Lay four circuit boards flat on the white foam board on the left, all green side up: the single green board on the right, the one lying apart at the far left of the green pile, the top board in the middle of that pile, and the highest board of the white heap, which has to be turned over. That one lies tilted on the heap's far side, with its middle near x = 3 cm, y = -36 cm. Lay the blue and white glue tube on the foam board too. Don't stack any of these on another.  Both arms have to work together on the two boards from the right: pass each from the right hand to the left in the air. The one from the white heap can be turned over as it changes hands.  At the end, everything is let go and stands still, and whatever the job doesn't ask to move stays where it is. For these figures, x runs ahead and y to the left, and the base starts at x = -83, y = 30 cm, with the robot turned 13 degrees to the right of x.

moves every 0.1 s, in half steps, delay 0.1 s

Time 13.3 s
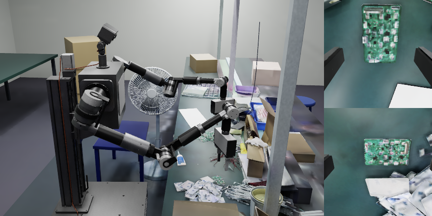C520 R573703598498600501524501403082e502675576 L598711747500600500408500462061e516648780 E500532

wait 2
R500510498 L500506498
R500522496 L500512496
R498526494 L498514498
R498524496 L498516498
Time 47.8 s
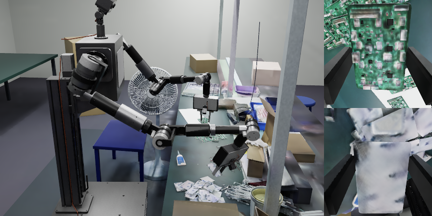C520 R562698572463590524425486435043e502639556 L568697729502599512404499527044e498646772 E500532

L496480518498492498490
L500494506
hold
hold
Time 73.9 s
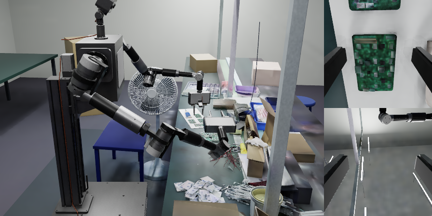C520 R572656661500483599400499500056e503632543 L566715804499600500402499481057e478640816 E500532

L504444502
L504460502
L502480500
L502494500
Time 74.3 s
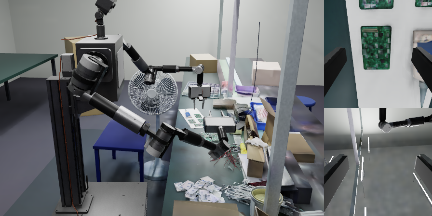C520 R572656661500483599400499500056e503632543 L566705804499600500402499481057e479637818 E500532

hold
hold
hold
hold
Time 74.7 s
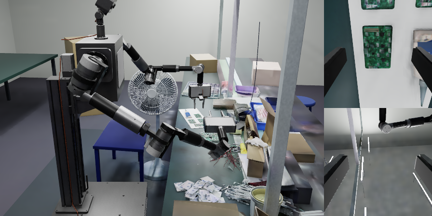C520 R572656661500483599400499500056e503632543 L566704804499600500402499481057e479637818 E500532

hold
hold
hold
hold
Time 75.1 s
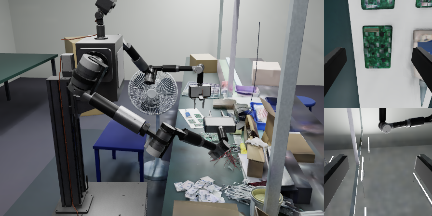C520 R572656661500483599400499500055e503632543 L566704804499600500402499481057e479637818 E500532

hold
hold
hold
hold
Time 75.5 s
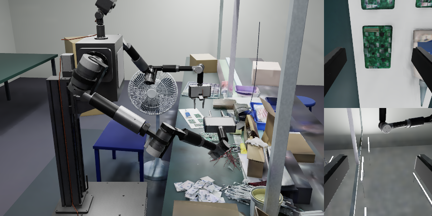C520 R572656661500483599400499500055e503632543 L566704804499600500402499481057e479637818 E500532

done
